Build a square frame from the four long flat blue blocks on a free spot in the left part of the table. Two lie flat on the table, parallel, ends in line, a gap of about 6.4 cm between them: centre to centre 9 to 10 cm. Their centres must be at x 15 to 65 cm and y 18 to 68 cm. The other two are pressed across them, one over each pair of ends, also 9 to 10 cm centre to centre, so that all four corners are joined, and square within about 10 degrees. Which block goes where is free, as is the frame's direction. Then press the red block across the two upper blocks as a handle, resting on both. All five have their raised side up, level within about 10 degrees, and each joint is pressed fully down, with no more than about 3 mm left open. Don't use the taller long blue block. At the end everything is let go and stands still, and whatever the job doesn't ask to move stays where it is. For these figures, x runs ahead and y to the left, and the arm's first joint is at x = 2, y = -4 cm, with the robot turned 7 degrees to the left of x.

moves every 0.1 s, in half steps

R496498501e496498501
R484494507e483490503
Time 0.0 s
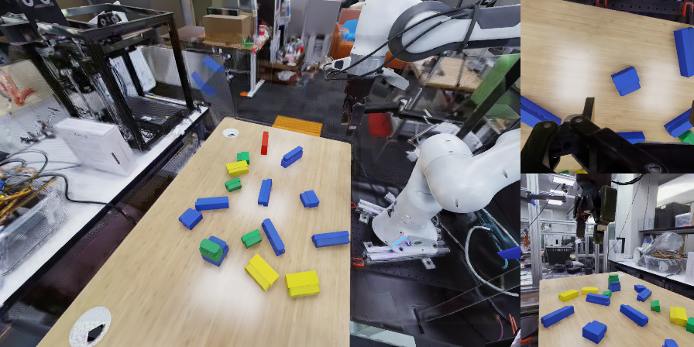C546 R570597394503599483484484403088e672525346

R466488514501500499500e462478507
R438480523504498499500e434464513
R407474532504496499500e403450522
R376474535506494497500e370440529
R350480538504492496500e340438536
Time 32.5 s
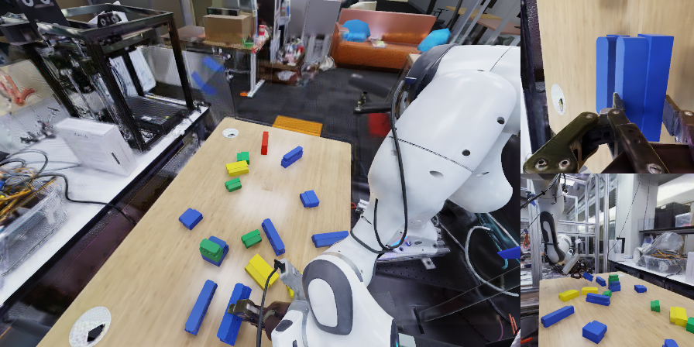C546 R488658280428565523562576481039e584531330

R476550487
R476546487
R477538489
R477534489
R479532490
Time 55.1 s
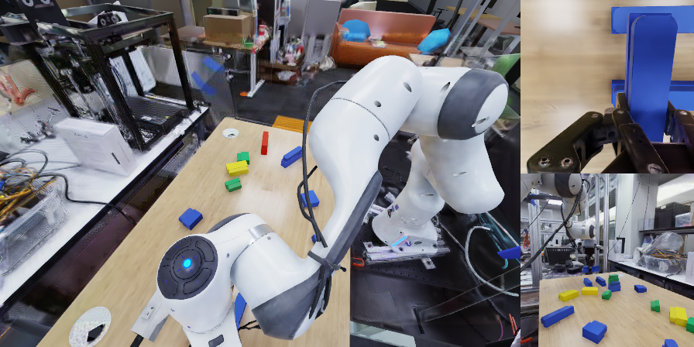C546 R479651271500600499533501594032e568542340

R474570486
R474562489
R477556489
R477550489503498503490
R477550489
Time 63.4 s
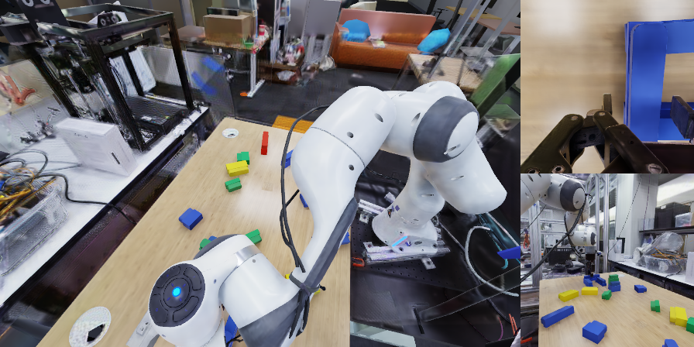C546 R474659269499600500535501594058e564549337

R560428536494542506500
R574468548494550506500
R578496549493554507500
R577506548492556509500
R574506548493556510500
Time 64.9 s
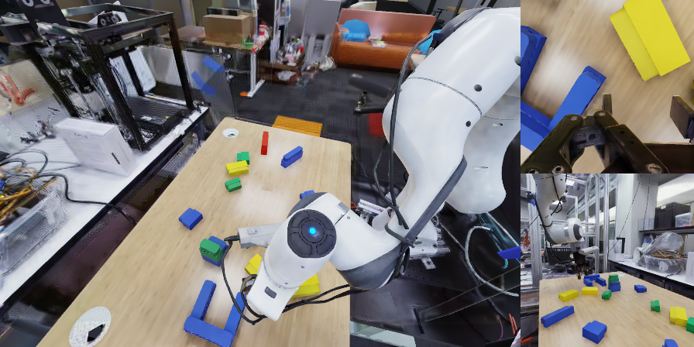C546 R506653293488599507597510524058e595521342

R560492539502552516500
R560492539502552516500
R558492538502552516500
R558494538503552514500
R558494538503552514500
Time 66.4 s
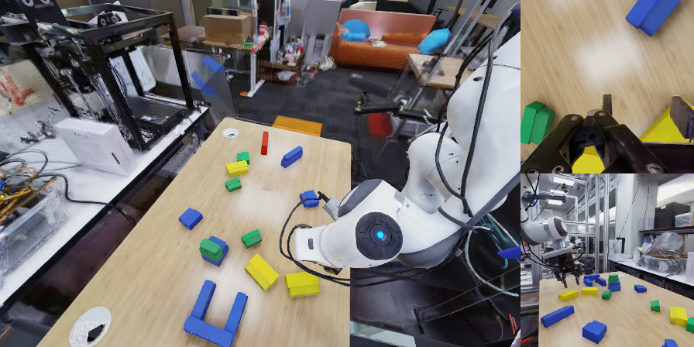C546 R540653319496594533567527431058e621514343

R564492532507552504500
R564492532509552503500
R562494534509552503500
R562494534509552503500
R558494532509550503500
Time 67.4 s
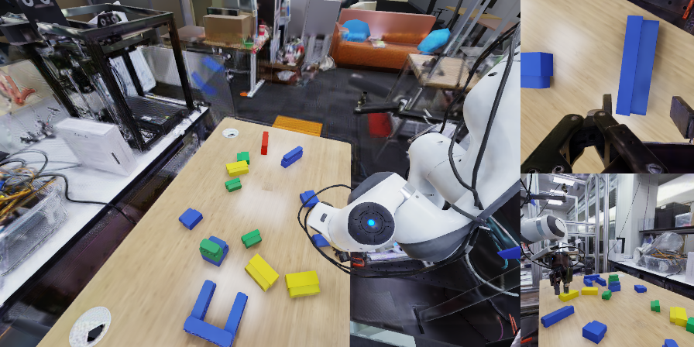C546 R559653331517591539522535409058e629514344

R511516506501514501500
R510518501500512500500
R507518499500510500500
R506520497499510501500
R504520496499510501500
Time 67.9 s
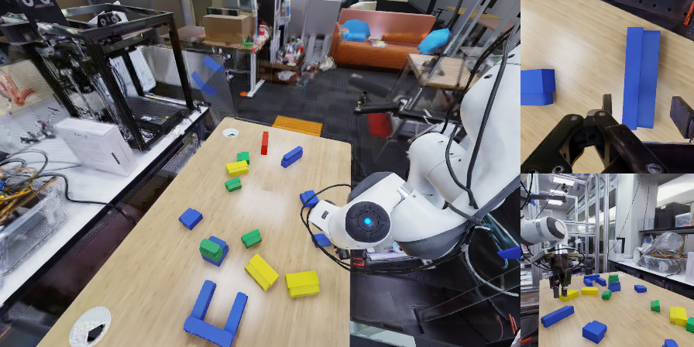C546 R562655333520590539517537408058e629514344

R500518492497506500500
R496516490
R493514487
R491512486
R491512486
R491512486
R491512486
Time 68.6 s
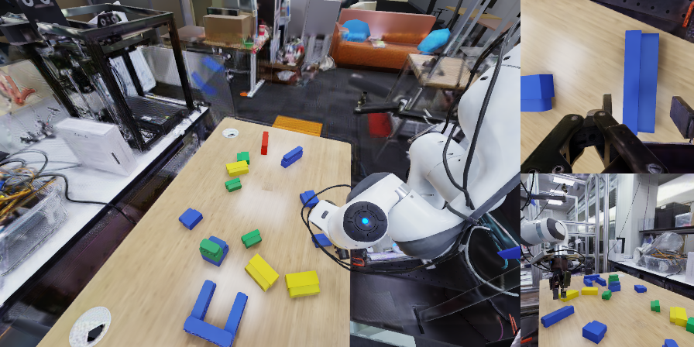C546 R563656334521590539514536408058e628514344

R491508489
R494504492
R494500494
R496498496
R496498499
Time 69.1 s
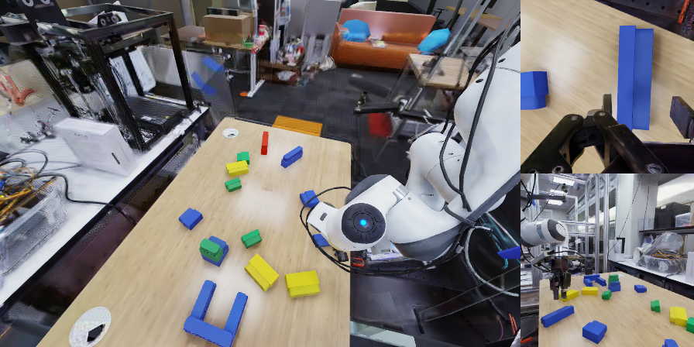C546 R562657332521590538514535407058e626514343

hold
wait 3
R507518510
R510534518
R513544524
R511538523
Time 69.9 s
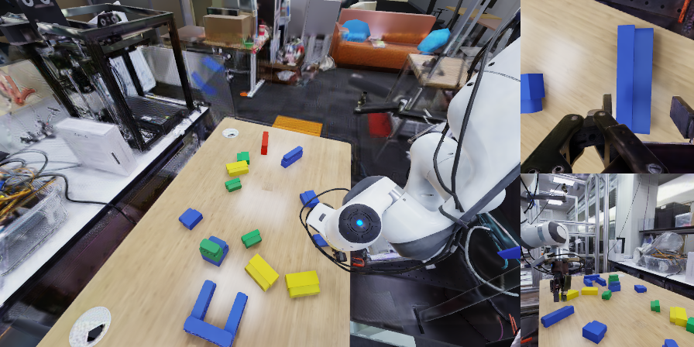C546 R563660333521590537513535407058e624514343

R510536521
R509530520
R509528520
R509526520
R507524518
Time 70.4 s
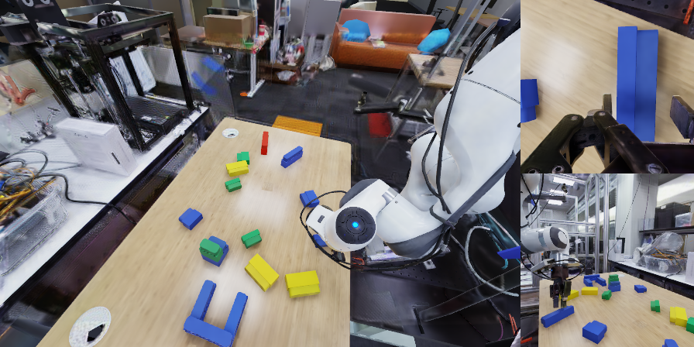C546 R564665335522590537513535407058e619514343

R507524518
R507522518
R506520517
R504514516
R503510514
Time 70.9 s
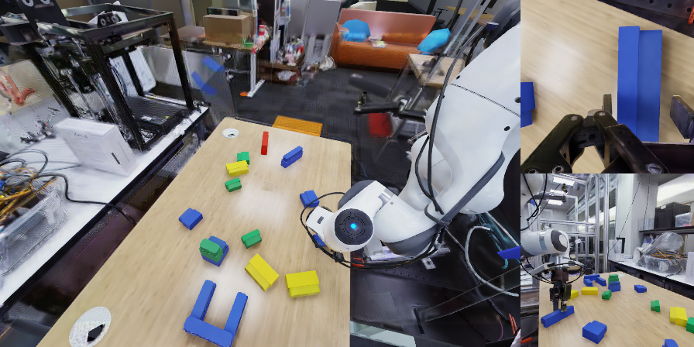C546 R565668336522590537513535407058e616515343

R503506511
R503504511
R503504511
R503504511
R503502511
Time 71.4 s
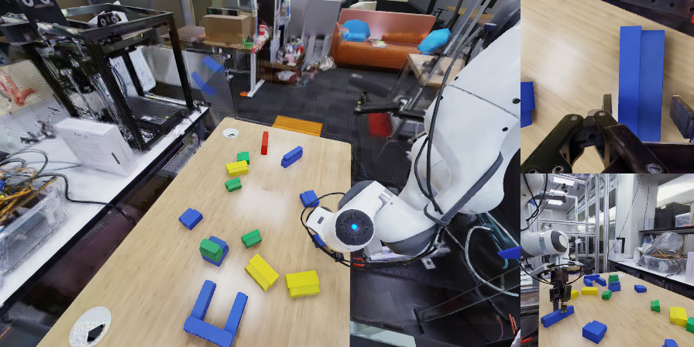C546 R565669337521590537514535407058e616515343

R503502508
R500498506
R499498504
R497496503
R499496501
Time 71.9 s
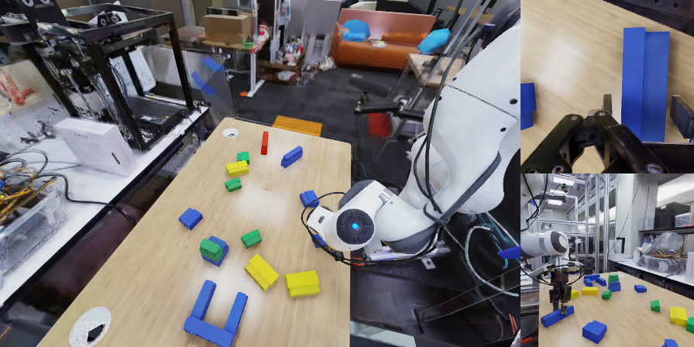C546 R565669338521590538514535407058e616515344

hold
hold
hold
hold
hold
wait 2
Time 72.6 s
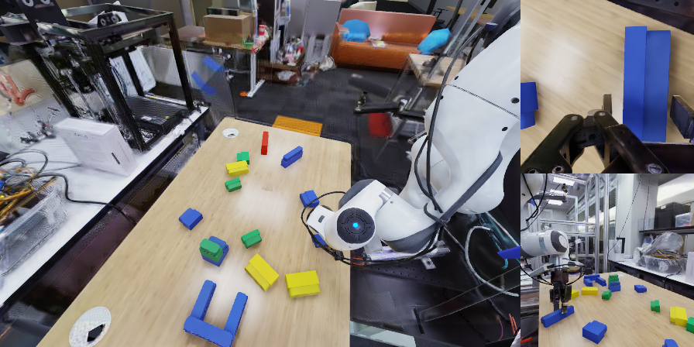C546 R565669338520590538514535407058e616515344

hold
hold
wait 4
R500500500500500500460
R500500500500500500460
R500500500500500500460
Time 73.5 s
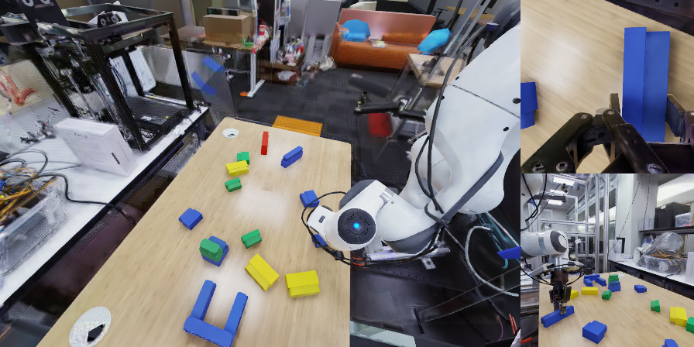C546 R565669338520590538514535408042e616515344

R500500500500500500460
R500500500500500500462
R500500500500500500462
R500500500500500500462
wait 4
R486472506492502500490
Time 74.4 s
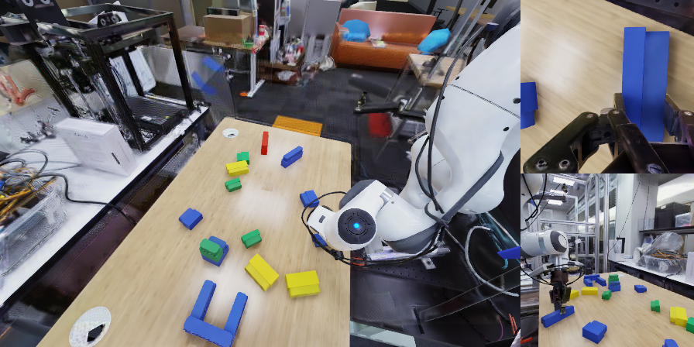C546 R565669338520590538514535408038e616515344

R472444512483506500490
R449444520469510500490
R434454527459512502490
R425474533453514502490
R418490534449514500490
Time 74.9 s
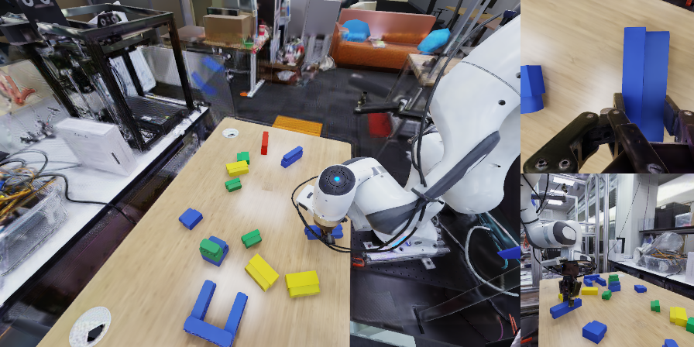C546 R556661341521596516508514401038e624514347

R413502535449514500490
R408508533448514499490
R405514530448514499490
R403520530449514498490
R404522532449514498490
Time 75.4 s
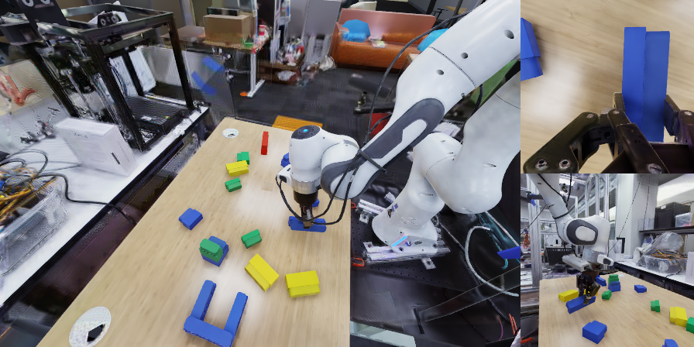C546 R542659347518597482500482402038e616514352

R405522533449514495490
R405520533446512495490
R404518532445512493490
R401518532443512495490
R401518532443512495490
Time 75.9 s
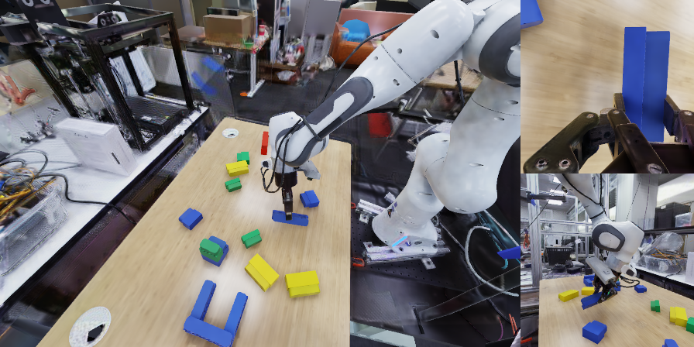C546 R527659353514586451493452413038e600519359

R404522532445510496490
R413522529449508498490
R424524523456508496490
R439532516465506496490
R452536509473504496490
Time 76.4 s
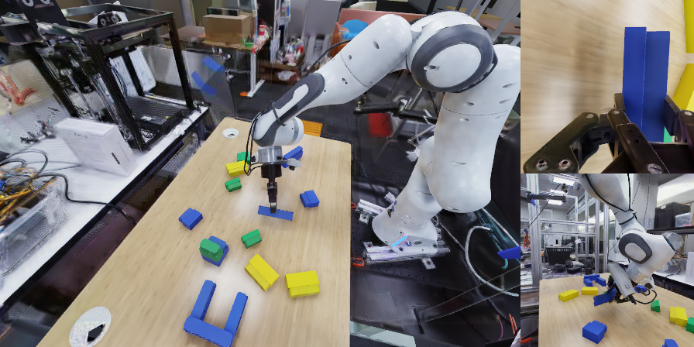C546 R515661358511572431489432428038e585528367

R462538505479502496490
R470536502482502496490
R473532502483502497490
R476528502483504497490
R479526502483504497490
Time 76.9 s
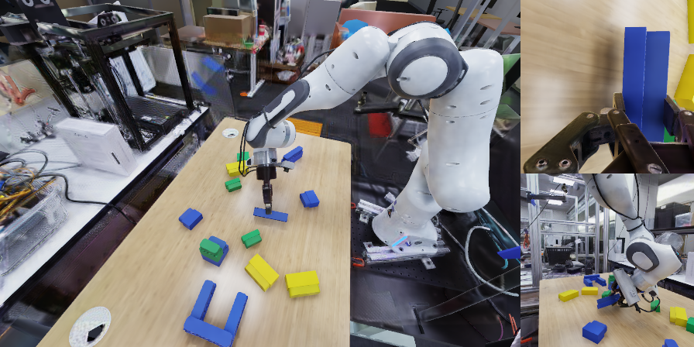C546 R512665359511568427489428431038e580533370

R479526502483504497490
R483524500486504497490
R484520499487502496490
R487514496489502497490
R489510494490502496490
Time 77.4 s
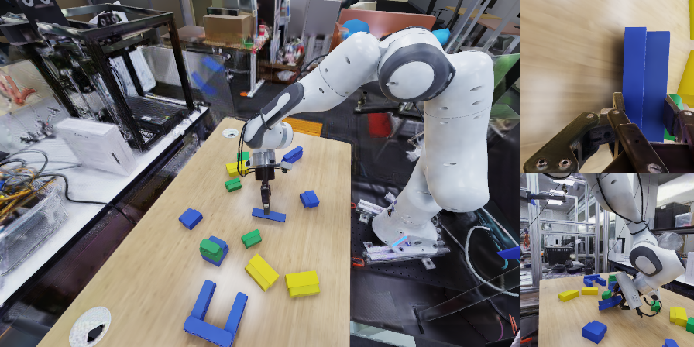C546 R510667360510565425489426434038e577536372

R490510496491502497490
R491510494491502497490
R493510496491502497490
R496510499494502497490
R497506500
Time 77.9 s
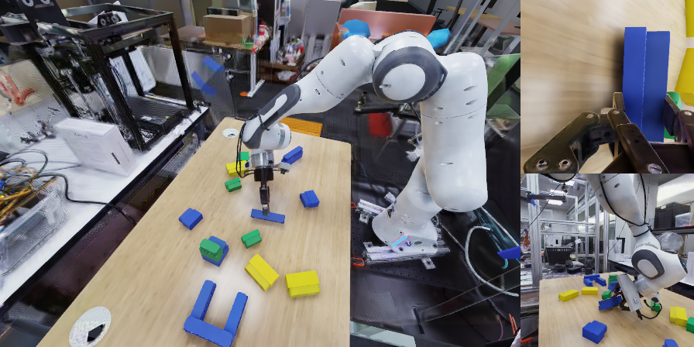C546 R509668360510562422488423437038e576538374

R497504500
hold
hold
hold
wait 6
R500502500503500500514
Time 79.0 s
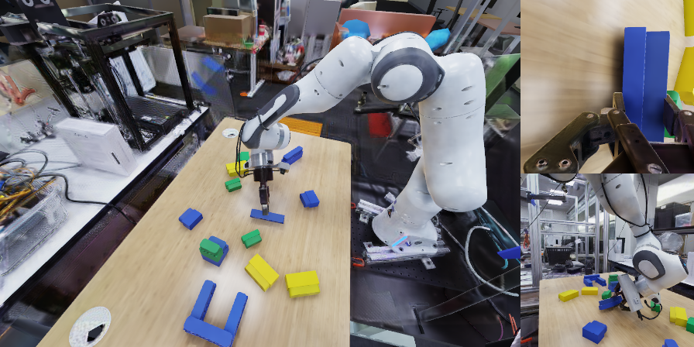C546 R509668360510561422488423438038e575538375

R501502501503502500507
R501502501503500500507
hold
R506498500
R506498500
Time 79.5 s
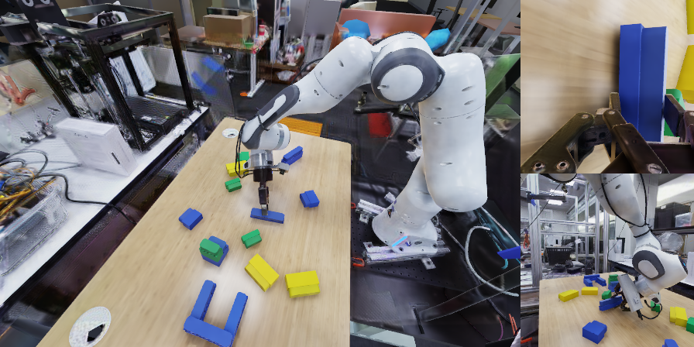C546 R508668360510562422487423437045e575538374

R506498500
R506500500
R506498500
R506498500
R507496510
R510494518
R514486523510500501505
R517478528520502503505
R521472521535502504510
R521468510547504507507
R518464496552504507506
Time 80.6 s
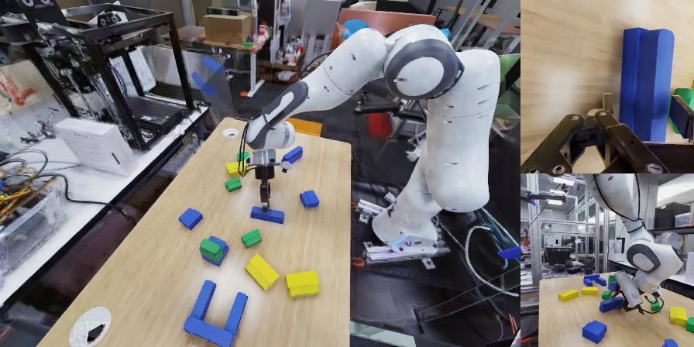C546 R509668363507574433488434426057e580533370

R517462486555504507500
R517466486555506507500
R514472489555508507500
R513476493554510505500
R511478494552510504500
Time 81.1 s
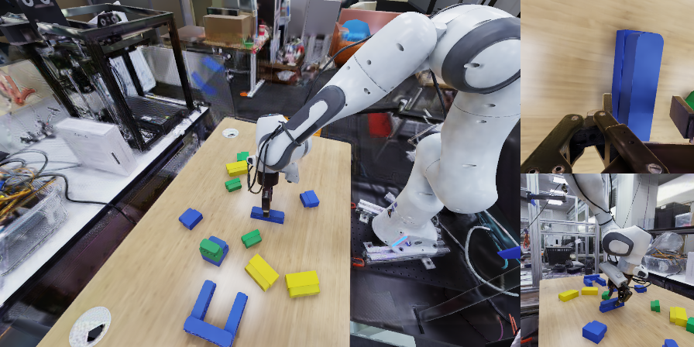C546 R510665360503592461488461409058e590524359

R510480496552510504500
R508482497552512504500
R506490500548512503500
R506498503544512501500
R504512510527510501500
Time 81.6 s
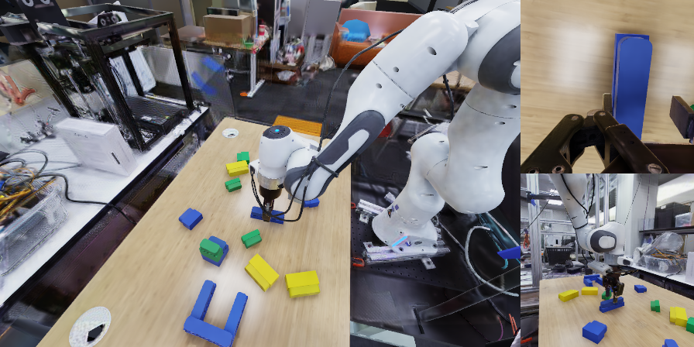C546 R510665357500600495483495402058e596521353

R503520517516508501500
R502520521506506500500
R499522524
R494524520
R493524516
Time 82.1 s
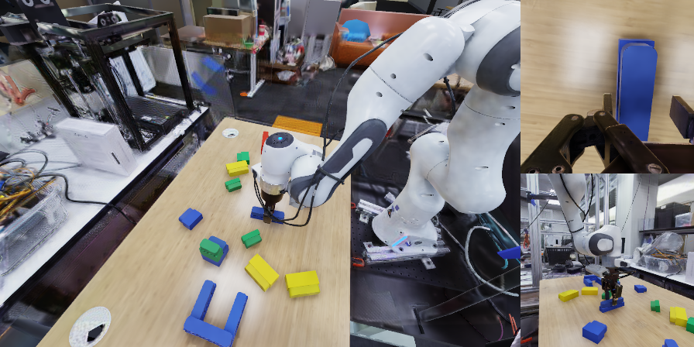C546 R511668358499600499481499402058e594521352

R494526514
R493526513
R493526513
R492520511
R492514511
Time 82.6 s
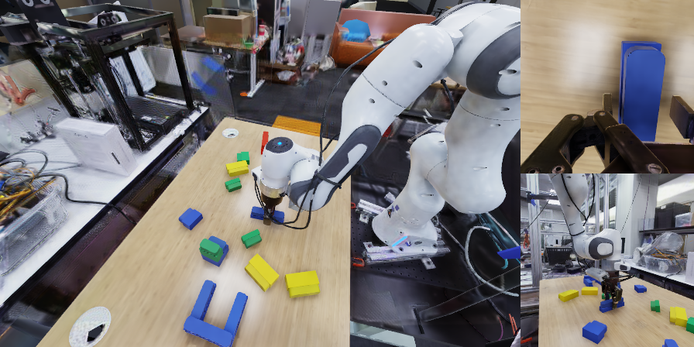C546 R512672359500600499481499402058e592523352

R492508511
R490504510
R490502510
R490502510
R492502509
R493502507
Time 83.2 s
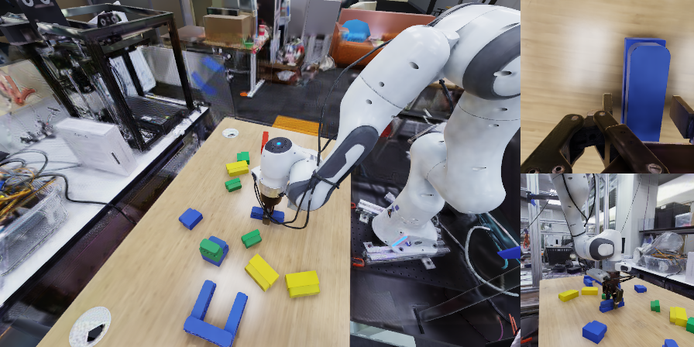C546 R511672360499600500480499402058e591523352

R497502503
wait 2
R503498497
R503498497
R503498497
R504498499
R504498499
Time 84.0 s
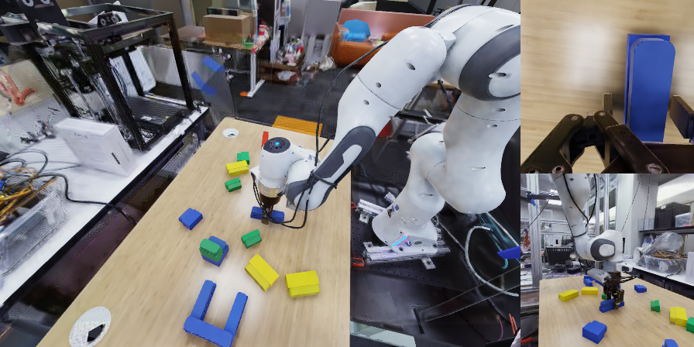C546 R510673360500600500480500402058e590523352

R503498497
hold
hold
hold
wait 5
R501498501501500501460
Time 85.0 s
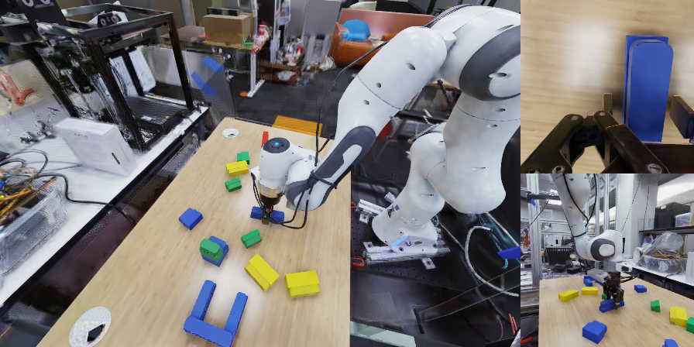C546 R511673360500600500480500402056e590523352

R501498501501500501460
R501498501501500501460
R501498501501500501460
R501498501501500501464
R501498501500500500468
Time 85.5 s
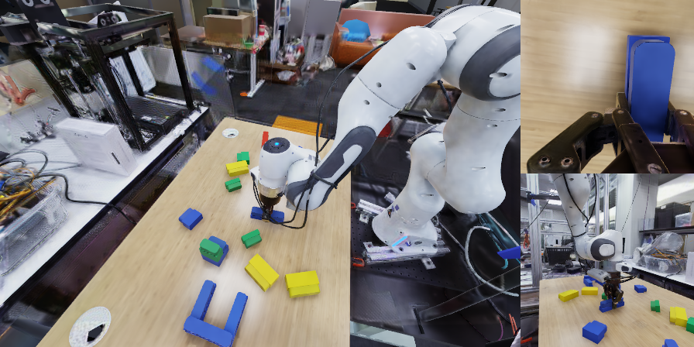C546 R510673360500600500480500402032e590523352

R501498501500500500469
R503498500500500500469
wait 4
R503456500
R501410501
R501368501
R501342501
